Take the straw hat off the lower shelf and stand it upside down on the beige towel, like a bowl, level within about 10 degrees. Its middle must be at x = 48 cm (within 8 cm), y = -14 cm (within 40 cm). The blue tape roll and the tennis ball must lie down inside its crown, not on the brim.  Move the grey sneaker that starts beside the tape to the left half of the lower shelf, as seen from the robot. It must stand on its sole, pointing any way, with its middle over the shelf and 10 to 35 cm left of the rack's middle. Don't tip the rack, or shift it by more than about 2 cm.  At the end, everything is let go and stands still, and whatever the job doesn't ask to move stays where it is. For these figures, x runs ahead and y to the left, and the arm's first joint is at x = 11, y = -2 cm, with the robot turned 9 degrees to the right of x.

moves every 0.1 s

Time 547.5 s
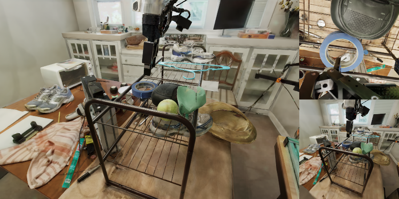C531 R498548368491600500481498402088e588501284

R472502500499504488500
R488502501500503490500
R498504500500503492500
R505505499500503492500
R508507499499503493500
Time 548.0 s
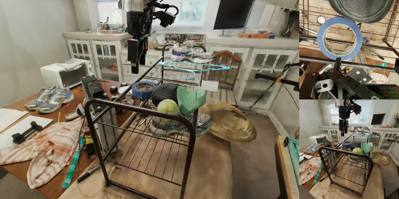C531 R491547369494600501480500402088e584503293

R509509499499502493500
R509510500499502493500
R507509501499502494500
R504506501500502496500
R502503501
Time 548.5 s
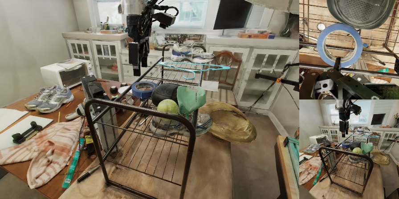C531 R493549369500600499478500402088e583503295

hold
hold
hold
hold
hold
hold
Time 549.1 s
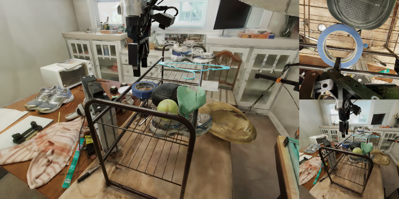C531 R493549368501600500478500403088e583504295

R501508501500500501460
R500517502500500501460
R500534504500500501460
R498548505500499501467
R496554504500499502478
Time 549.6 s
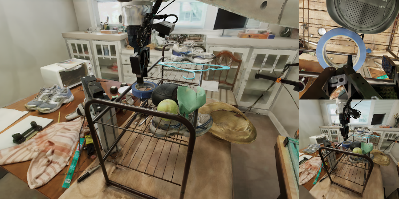C531 R494557369504600500476501403049e582506294

R495555503500498504488
R495544502500498504500e500508486
R495533501500498505500e502503488
R495518500500498505500
R496508500500498505500
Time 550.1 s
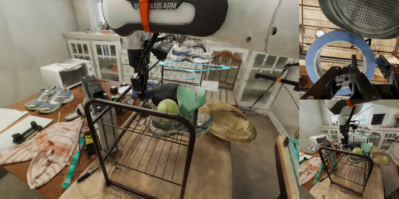C531 R494571370505600500476501403041e580511291

R497502500500498505500
R497501500500498505500
R497501499499498505500
R497501499499498505500
R497501498499498504500
